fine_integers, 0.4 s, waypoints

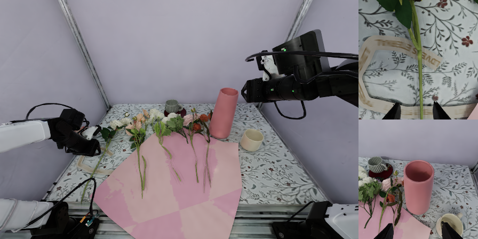R 320 -230 359, 85 10 -52, 12 -99 1, 55. L 270 411 78, 30 -3 -95, -11 -99 0, 36. Camera -91 8 579, 77 2 -64, 2 -100 -1
31990,-23041,35862,-26886,-1664,-15200,5528,27031,41128,7760,30840,-1698,4797,3611

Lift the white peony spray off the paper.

32023,-23066,35858,-26896,-1549,-15160,5524,28638,40755,4560,30832,-1324,5180,3530
